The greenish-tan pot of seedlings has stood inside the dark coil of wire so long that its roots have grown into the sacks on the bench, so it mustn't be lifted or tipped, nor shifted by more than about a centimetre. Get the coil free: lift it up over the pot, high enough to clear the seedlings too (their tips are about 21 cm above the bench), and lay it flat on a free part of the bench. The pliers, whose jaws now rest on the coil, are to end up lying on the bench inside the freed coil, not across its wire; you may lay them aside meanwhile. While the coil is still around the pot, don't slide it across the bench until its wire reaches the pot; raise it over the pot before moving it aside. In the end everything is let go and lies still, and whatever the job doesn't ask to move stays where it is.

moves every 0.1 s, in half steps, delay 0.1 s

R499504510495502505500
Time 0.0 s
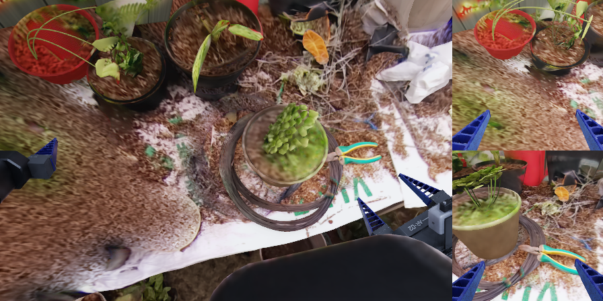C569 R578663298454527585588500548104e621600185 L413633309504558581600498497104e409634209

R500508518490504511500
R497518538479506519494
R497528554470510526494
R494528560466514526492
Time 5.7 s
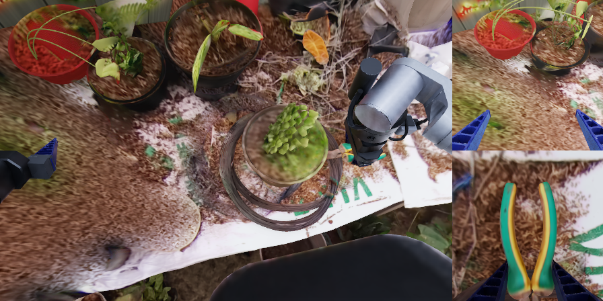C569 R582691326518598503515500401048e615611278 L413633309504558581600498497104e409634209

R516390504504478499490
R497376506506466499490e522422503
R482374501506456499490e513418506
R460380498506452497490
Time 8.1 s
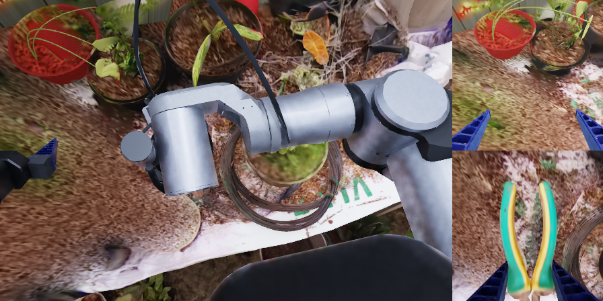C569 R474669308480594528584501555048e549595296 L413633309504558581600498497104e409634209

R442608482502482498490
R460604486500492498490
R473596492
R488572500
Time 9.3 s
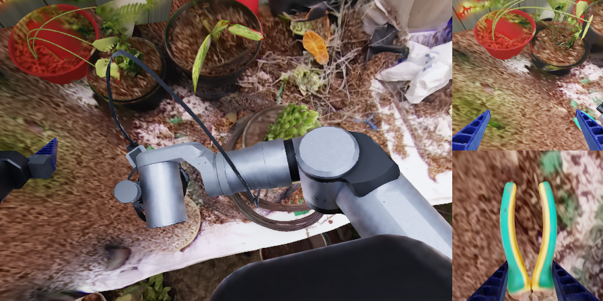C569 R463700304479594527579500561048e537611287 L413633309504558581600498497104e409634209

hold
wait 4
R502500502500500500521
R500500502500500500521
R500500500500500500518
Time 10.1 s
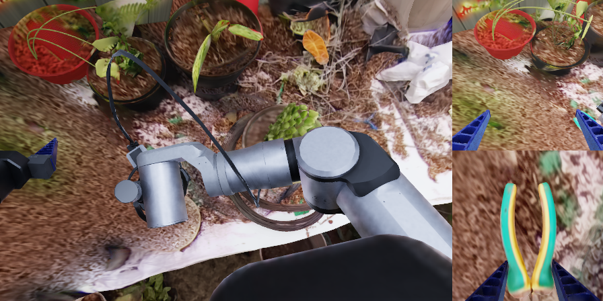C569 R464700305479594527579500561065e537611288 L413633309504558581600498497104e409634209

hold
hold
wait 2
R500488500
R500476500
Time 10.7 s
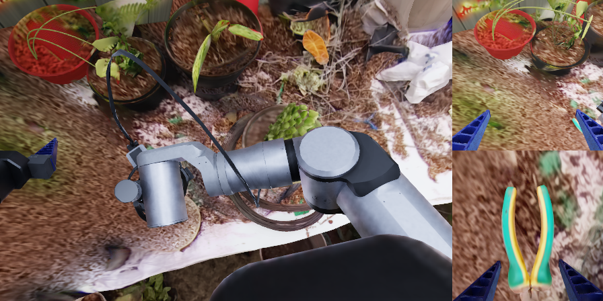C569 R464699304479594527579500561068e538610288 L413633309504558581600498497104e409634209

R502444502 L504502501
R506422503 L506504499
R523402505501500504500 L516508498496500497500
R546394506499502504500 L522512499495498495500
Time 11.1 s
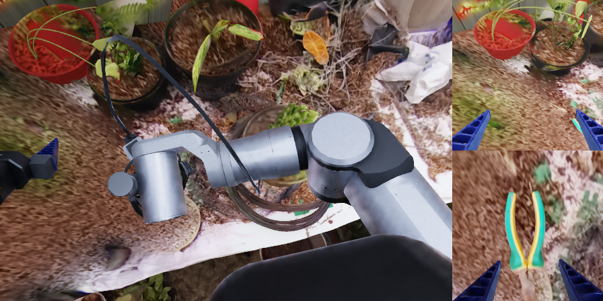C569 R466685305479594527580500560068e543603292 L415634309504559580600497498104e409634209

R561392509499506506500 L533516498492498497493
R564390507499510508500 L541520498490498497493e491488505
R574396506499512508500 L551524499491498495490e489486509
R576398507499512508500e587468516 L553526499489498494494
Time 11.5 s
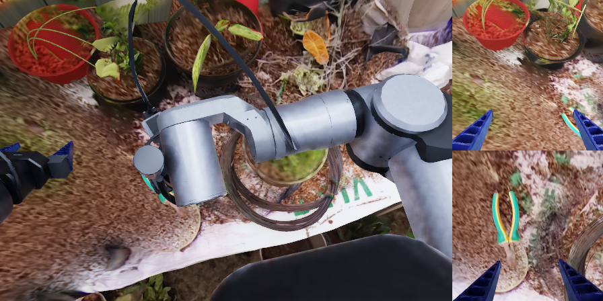C569 R481663307477593528584505554068e559593298 L422638309504564577600493501094e409634211

R586406506499510508500e594472509 L557528500489498494491
R590414504497510510500 L556526502489498494494
R598424508497512508500 L558530502487498492491e490482527
R604430508499512508500 L556528506487496492493e486476526
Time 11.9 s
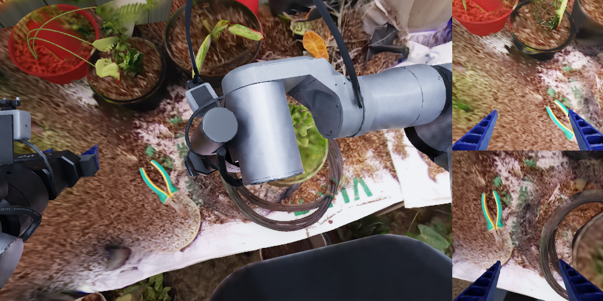C569 R500645308474593528588510546068e580586298 L434644309506570571599487505083e409633217

R612442509499512508500 L556530504489498494491
R616450510499512506500 L558534502489498494494
R620466511497512506500 L567538497487498492491
R621480513499512508500 L569538495487498492493e503488537
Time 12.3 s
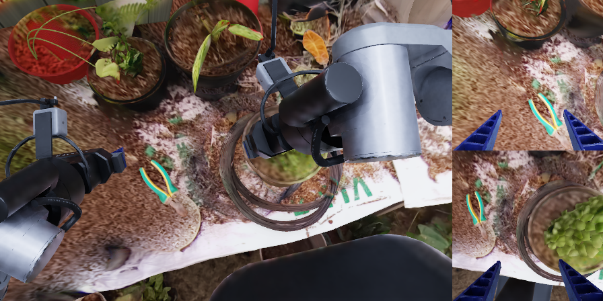C569 R525635310472592528591516538068e604580288 L446651309507576565598482509072e410631224

R625502513499514508500 L572540494487496492493e501484535
R623518513497514508500 L570544492488498496500
R619540515495514505500 L576548492489498494495
R615556516497514506500 L577550495489498494500e525508536
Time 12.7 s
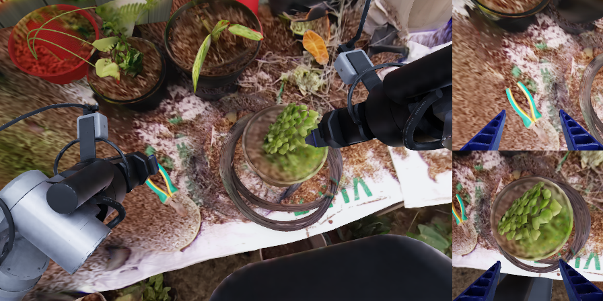C569 R550638314469590530593522530068e625573268 L460660308510581558597478514064e413632231

R601580514495514505500 L577552497489498494495e523502538
R593596515495516505500 L577554499491498495500
R576608519495514505500 L581558499491498495495
R566614519495514503500 L581560499489498494500
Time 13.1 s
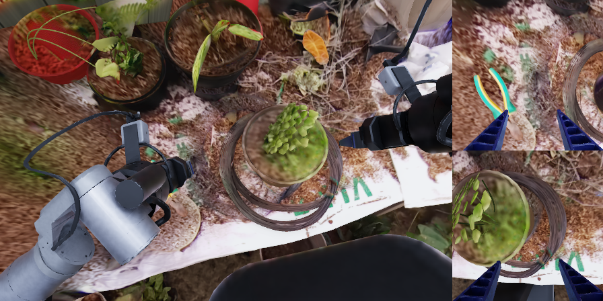C569 R568655318468589532594526521068e631567255 L477671308512584553595475518058e421635238

R544618518495508503500 L579558501489498494500e544512532
R532618519 L576556503491498495500e540508532
R518602517498502500488 L564546503492498497500
R510584514498502500488e504574517 L555540500493498495500
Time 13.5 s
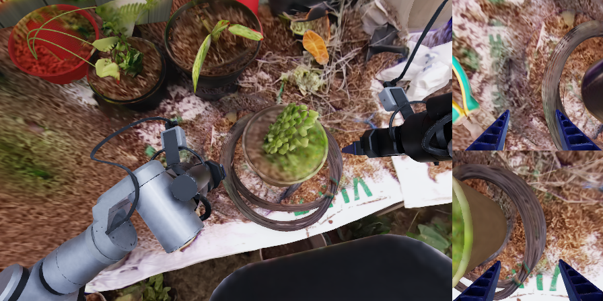C569 R574678322468589531594528518064e632577259 L492682308514587547594473522056e430639243

R505554511500502500489e503556506 L534526501494498497495
R505532507500502500495 L520516499496500499495
R501514504 L510506501e499492508
R502504502 L504504501e495492505
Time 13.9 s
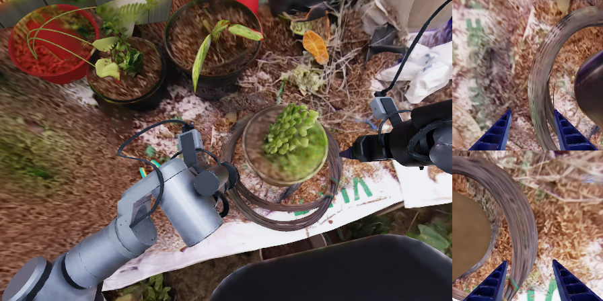C569 R575686323468589531594528517053e632585261 L497686308516588545593472523052e434640245

hold
hold
hold
R494510501 L507510507
R484520502 L516518512502498500500
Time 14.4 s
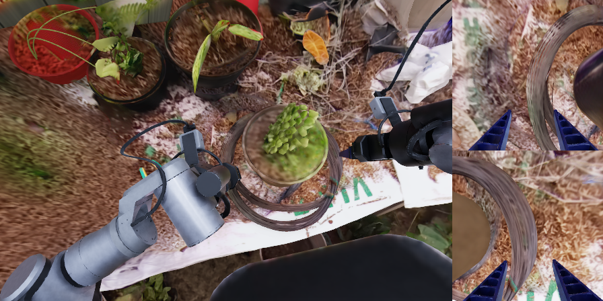C569 R574687324468589531595528517053e632587262 L497686309515588545593472524052e435640246

R478524501 L524520513
R479522503 L525522512502500500500
R487528504 L515528510
R494534503 L507536505
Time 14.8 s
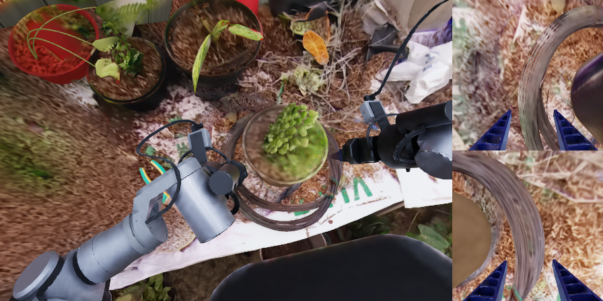C569 R571692324468589531594528518053e631592264 L502691312515587547593472523052e438641246

R497528504 L502532502
R498522502 L502522500
R497514504 L504514501
R496510501 L504512501
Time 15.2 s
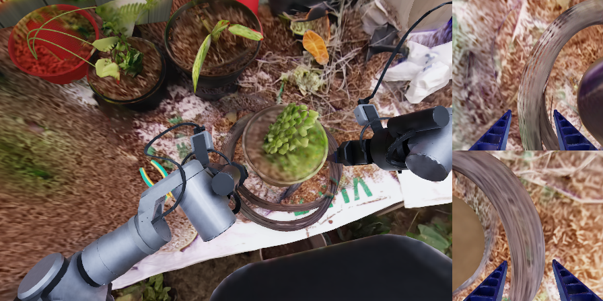C569 R570697325468589531594528517053e630596265 L501696313514587546593472524052e439642246

R498508502 L504508503
R498506502 L504506503
R498506502500500500494 L504506501500500500494
R500506502500500500494 L504506499500500500494
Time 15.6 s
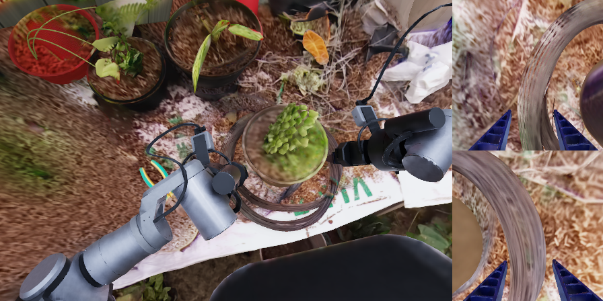C569 R569698325468589531594528517051e629598265 L502697313514587546593472524049e439642246

R500504502500500500487 L502504498500500500487
R500502502500498500487 L502502498500500498487
R500500500500498498487 L502502498500500498487
R504502501500500498487 L500502498500500500487
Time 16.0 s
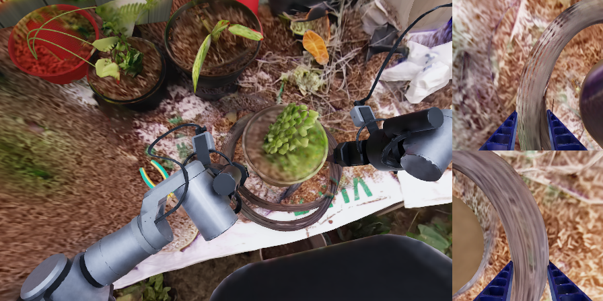C569 R569699325467589531594528518037e629598265 L502698313515587547593472523036e439643245

R506502501500500498487 L500502498500500500494
R506502501500500498494 L500502498500500500494
R506502501500500498494 L500502498500500500494
R506502501500500498494 L500502498498500500504
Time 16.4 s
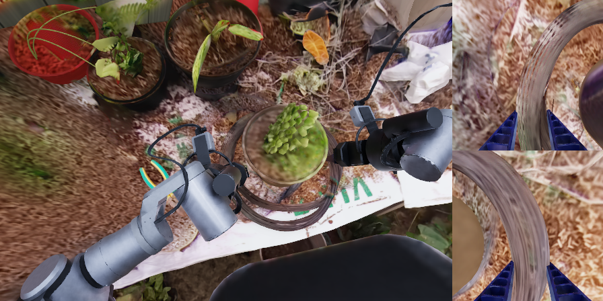C569 R569699325467589531594528518037e629598265 L502698313515587547593471523036e439643245

R506502501500500498504
R506502501
R506502501
R506502501
R506502501
R506502501
R506502501
R502502500500500502500 L502500500501500496500
R494500499499500506500 L510500501501500492500
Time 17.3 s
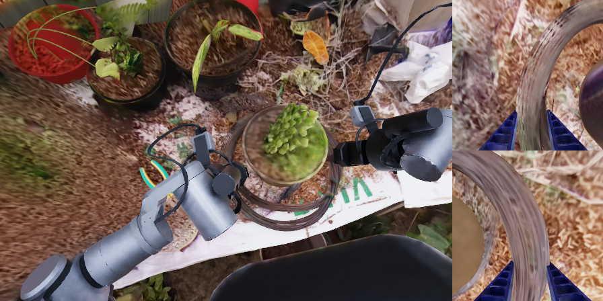C569 R569699325467589531594529518037e629598265 L502698313515587547593471524036e439643245

R488500498499502510500 L516498502501500490500
R482498498498502512500 L522498503501500490500
R480498495496500512500 L524496501502502488500
R478496495498498512500 L524496501502502486500
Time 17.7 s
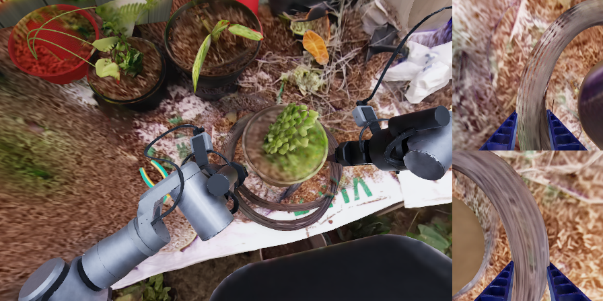C569 R569699325463588530593533517037e630598265 L502698314518586548591467525036e438643244

R474486496499500510500 L522484499502502488500
R474474496499500508500 L522470499501504492500
R472458500499498506500 L522454503503504494500
R466448509503498506500 L521442511505504495500
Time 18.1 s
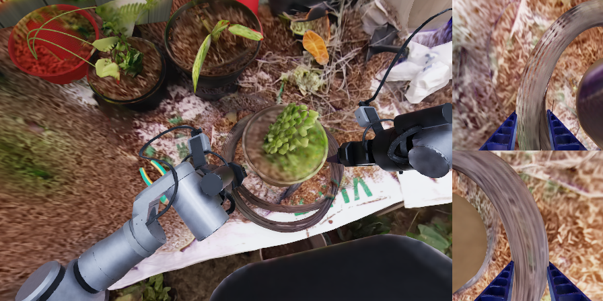C569 R569696324462588529592535516037e630596264 L502696313520586547590465525036e437643243

R467446507503498506500 L523442511505504493500
R469446502501498506500 L527442508505504493500
R469462502501498506500 L527456506505504495500
R469480502503498506500 L527472506505504495500
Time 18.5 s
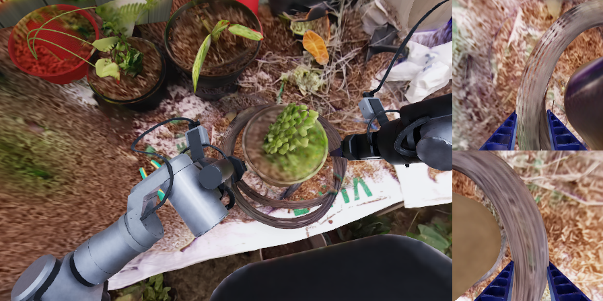C569 R568689325462588529592535516037e630592264 L502689314519586547590466526036e437641246

R470488500501498506500 L530480504503504492500
R470488500501498506500 L532482504503504492500
R470488500501498506500 L532482504503506492500
R470490498501496508500 L532480502505506493500
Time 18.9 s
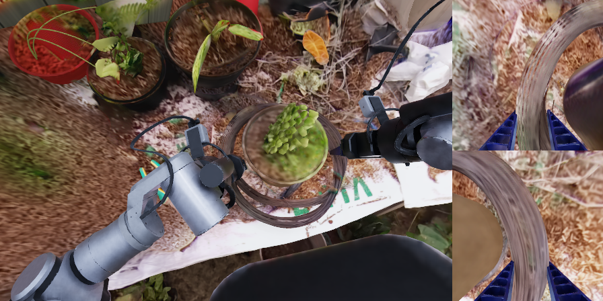C569 R568689325463588529593534515037e630592264 L502689314519586547590466526036e437641246

R470490498501496508500 L532480502505504493500
R470490498501498508500 L532482502505504493500
R470488500501500508500 L532482502503506492500
R470490500501498506500 L532482502503506492500
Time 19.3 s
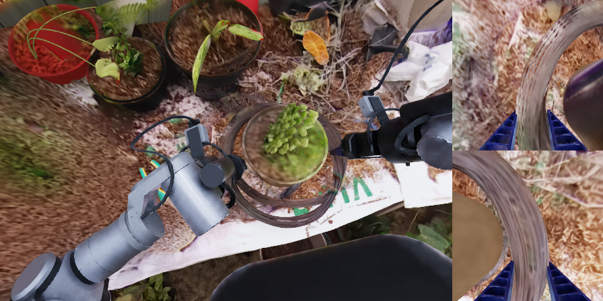C569 R568689325462588529593535516037e630592264 L502689314519586547590466526036e437641246

R470488500501498506500 L532482502503506492500
R470488498501498506500 L532480502505506493500
R470490498501498508500 L532480502505504491500
R470488498501496508500 L532480502503504490500
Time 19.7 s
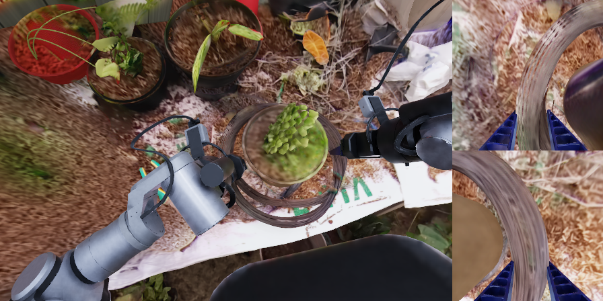C569 R568689325463588529593534516037e630592264 L502689314519586547590466526036e437641246

R470488498501498508500 L532480502503506492500
R470488500501498506500 L532480504505506493500
R470488500503498506500 L532480504505506493500
R470490500503498508500 L532480502505506493500
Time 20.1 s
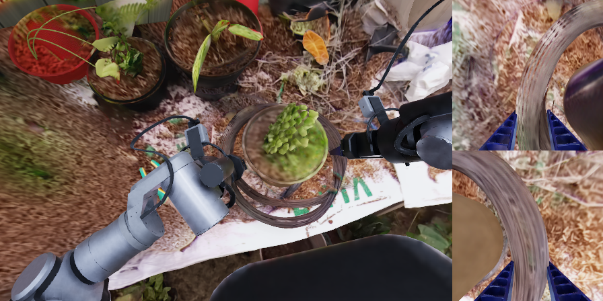C569 R568689325463588529593534516037e630592264 L502689314519586547590466526036e437641246

R472490498501498508500 L532480502505506493500
R472490498501498508500 L532480502505506491500
R470488498501498506500 L532480502505506491500
R472488500501498506500 L534480505505504493500
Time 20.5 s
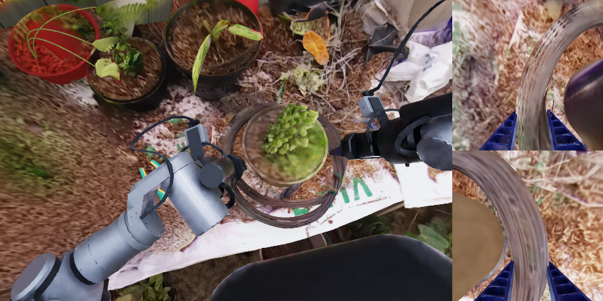C569 R568689325462588530593534516037e631592264 L502689314519586547590466526036e437641246

R472488500501498506500 L534480505505504493500
R472490498501498508500 L534480503503506492500
R472490498501498508500 L534480503503506490500
R472488500501498508500 L534480505505506491500
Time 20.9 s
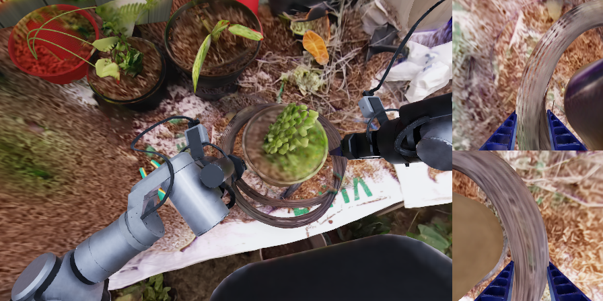C569 R568689325462588529593534516037e631592264 L502689314519586547590466526036e437641246

R471488502501498506500 L534480505505506491500
R471488502501498506500 L534480505505506491500
R470488500501498508500 L532480504505504493500
R470490500501498508500 L532480502503504492500
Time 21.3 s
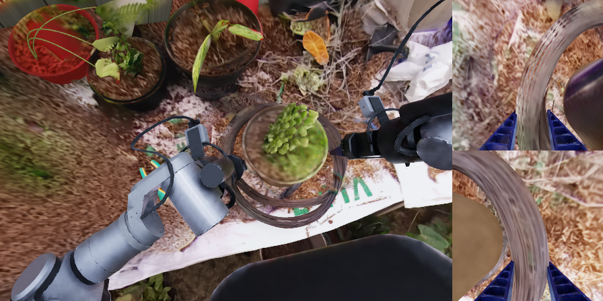C569 R568689325462588529593534516037e630592264 L502689314519586547590466526036e437641246

R470490500501498508500 L532480502503506492500
R472490500501498506500 L534480503505506491500
R472490500501498506500 L534480503505506491500
R470490500501498506500 L532480502505506493500
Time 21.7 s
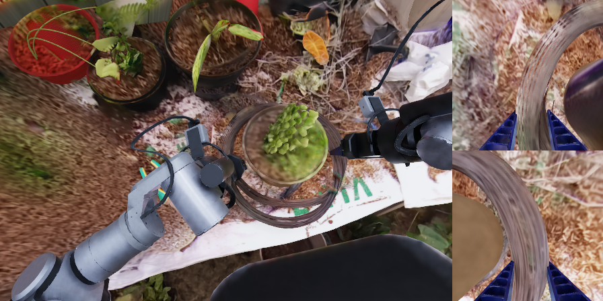C569 R568689325463588529593534516037e630592264 L502689314519586547590466526036e437641246

R470490500501498508500 L532478504505506493500
R470488498501498508500 L532478504505506493500
R470488498501498508500 L532480502503506492500
R468478500501498508500 L532466502503506492500
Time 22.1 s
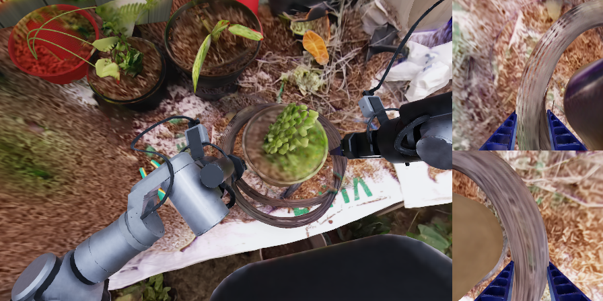C569 R568689325462588529593534516037e631591264 L502689314519586547590466526036e437640247

R466468499503498506500 L532454502505504491500
R465440501503498506500 L532428504505504491500
R464420499501496508500 L532406504505506491500
R464406501503496508500 L533392511507506491500
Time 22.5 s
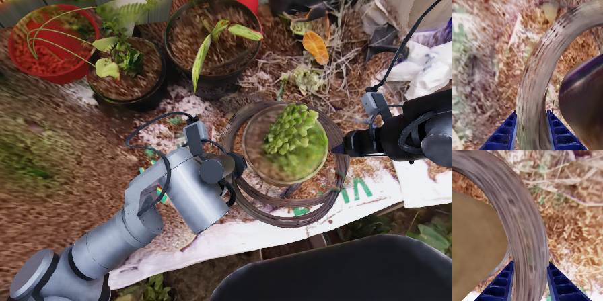C569 R568680325463588529593534515037e631586263 L501680314519587546590466527036e437638250

R466402499503496506500 L533390507507506491500
R466400497503496506500 L533390507507506491500
R468402498501496508500 L536390505507506491500e501438551
R468402498501496508500 L536390503507508491500e497426552
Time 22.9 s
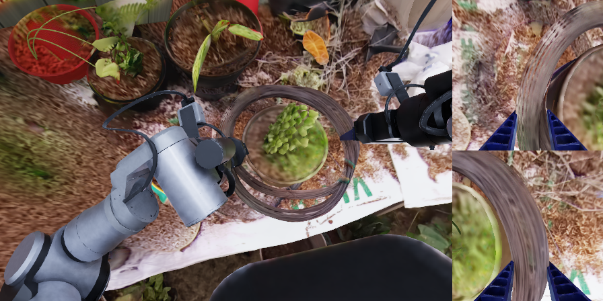C569 R568663325463588529593534515037e631576260 L501662314519587546590466528036e438630257

R466400499503496508500 L534388505507508493500
R466400499503496508500 L534392503505508493500
R468400498503496508500 L534394503507508493500
R456410496503498508500 L524406503507508491500e488426527
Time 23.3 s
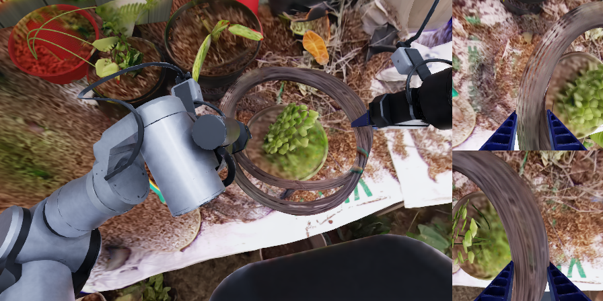C569 R567645325463588529593534515037e630569257 L501644314518587546590467527036e436617264

R444422494503500508500 L512416504505510491500e470424516
R417444486503502508500 L483438510505514493500
R400462480503504508500 L464456509505516491500
R385476474503504508500 L446472509506516489500e423478459
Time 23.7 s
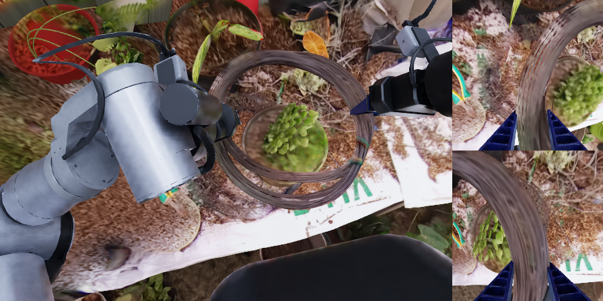C569 R559636324465588532594534509037e628571262 L492634315520587545592467522037e428607263

R377482471503504508500e468574582 L440480510506518489500e416474448
R373484466503504508500e453570588 L439484506505518493500
R376484465503504510500 L441484502503518490500
R378484461503502508500 L444486494503518490500
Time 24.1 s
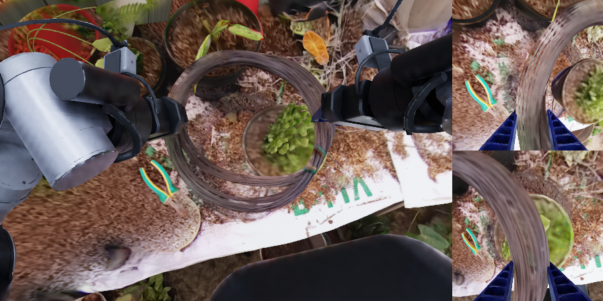C569 R540636319469588535594534499037e620582276 L473634316525587543594467512037e413603252

R381486457503504508500 L447486491503516490500e447480442
R382486451503504508500 L449488487504516488500e450476439
R384488448503502508500 L452490483503518490500
R384488446505502509500 L453490475503518490500
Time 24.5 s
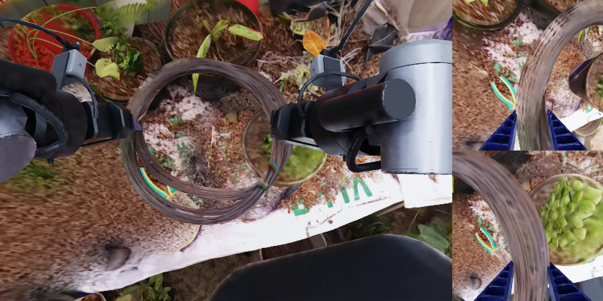C569 R521637310472588537594533491038e603586290 L454634313529587541594467504037e403601240

R388486446505504509500 L455488474504516488500
R392490447505504509500 L461494472502516488500
R394494451505504509500 L463500475501516490500
R405508458505504509500e403472513 L474514480501516490500
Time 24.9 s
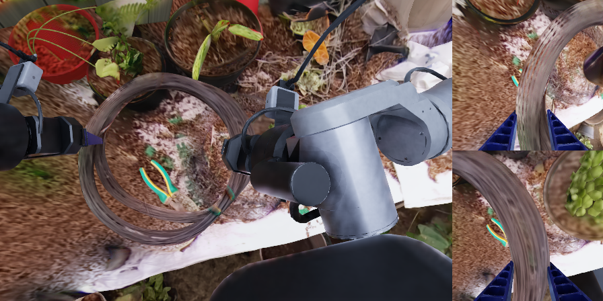C569 R504639298476589540593533485038e582586298 L438636308532587538594467496037e398601229

R414520466505506509500e419472505 L484526484502516488500
R429538476505506509500 L497544490502514488500e496516473
R436550481505504511500 L505556493501514490500e499524480
R448564485503504510500 L517574494499514490500
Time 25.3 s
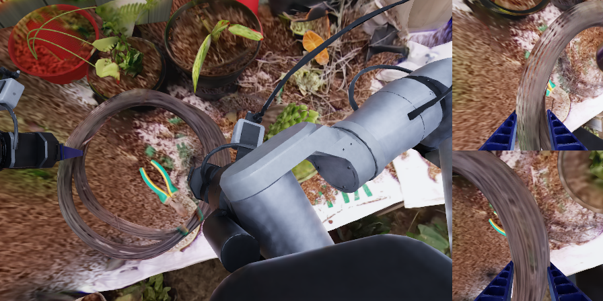C569 R495649292479588542592532479038e566586299 L430646306535586536594466489037e397604224

R453574489503506510500e464530497 L522584501499514490500
R457578492503506510500e466532495 L526588502499514490500
R456576494505504511500 L526588502499512492500
R456574494503506510500 L526586500499512492500
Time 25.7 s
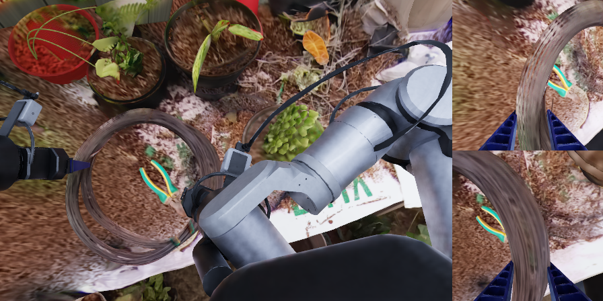C569 R492668289481588544591533474038e559595299 L427664307537586534593466483036e399611223

R458572496503506508500 L526584500499512490500
R460558500503504508500 L528570500497512490500
R464544501503504508500 L531558498497510492500
R465522505505502511500 L532534500499508492500
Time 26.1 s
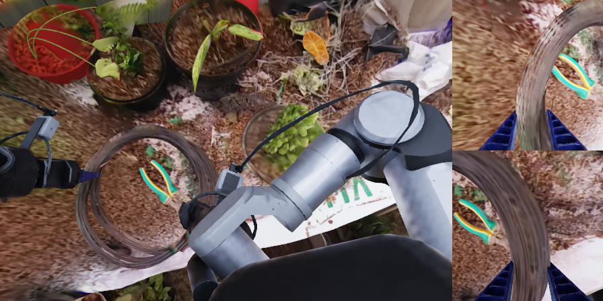C569 R489684287483588544590532469038e555604296 L426680308540586532592466479036e401618224

R467508507505500511500 L533520498499506492500
R468494510505500511500 L533508498499506492500
R468486510505500511500 L535502499499506492500
R468482510505498511500 L535498499499504492500
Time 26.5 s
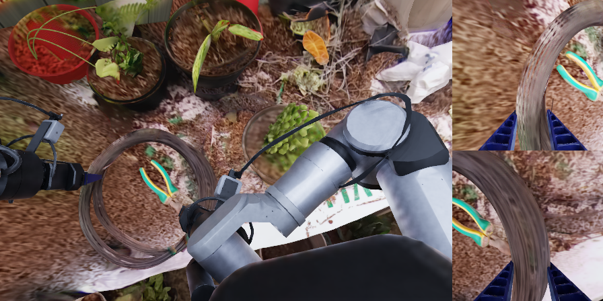C569 R489687286483588544589533468037e553607295 L425683308540586531591466478036e402619224

R470482510505498509500 L535496497499504492500
R470482510505498509500 L535496497501506492500
R470482510505498509500 L535496497501506492500
R470482510505498511500 L536494499499506492500
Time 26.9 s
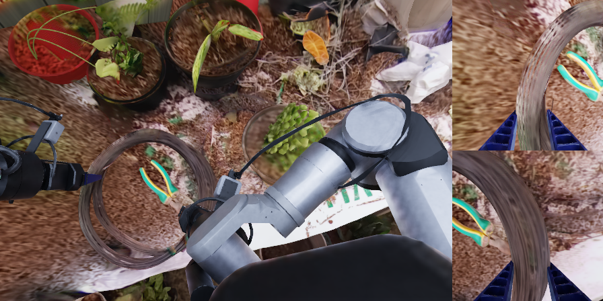C569 R489687286483588544589533469037e553607295 L425684308540586531591466478036e402619224

R470482512505498511500 L536492499499506492500
R470482512505498509500 L535494497499506492500
R472482510503498508500 L535496497499504492500
R472482510503498508500 L535496497499504492500
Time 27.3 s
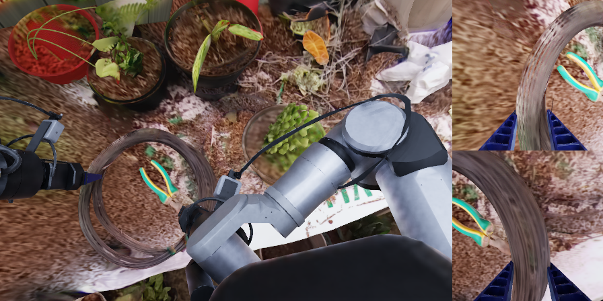C569 R489687286483588544589533469037e553607295 L425683308540586531591466479036e402619224

R470482510505498511500 L537496497501506492500
R470482510505498511500 L537494497501506492500
R470480510505498511500 L535494497499506492500
R470480512505498511500 L535494499499506492500
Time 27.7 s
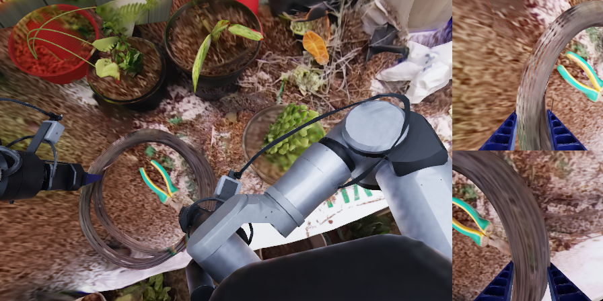C569 R489687286483588544589533469037e553607295 L425683308540586532591465479036e402620224

R470480512505498511500 L535494499499506492500
R470480510505498509500 L535494497499506492500
R470480510505498509500 L535496497499506492500
R470482510503498510500 L535496497499506492500
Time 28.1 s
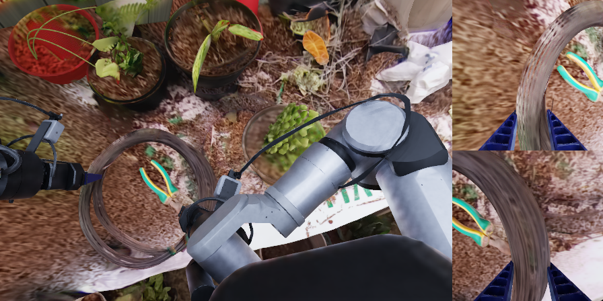C569 R489687286483588544589533469037e553607295 L425683308540586531591466478036e402620224

R470482510503500510500 L535494497499504492500
R472480510505500509500 L537494497499506492500
R472480510505498509500 L537494497501506492500
R470480510505498511500 L535496497501506492500
